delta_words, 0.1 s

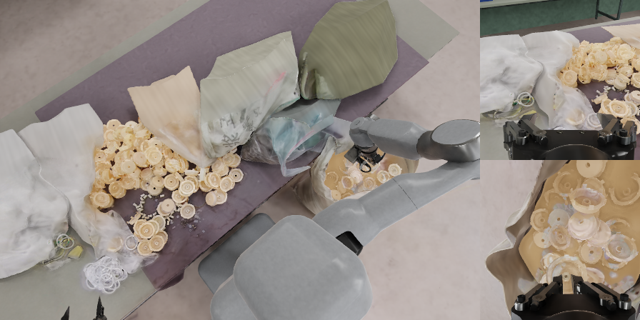R 547 1175 351, 46 88 -11, -58 39 72, 12. L -457 958 -142, -27 56 79, 95 2 31, 88. Camera 1201, 0 95 30, 100 0 0

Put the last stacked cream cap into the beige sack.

R right 29 down 46 away 12 tipaway 5 ccw 1 tipright 4 close 12
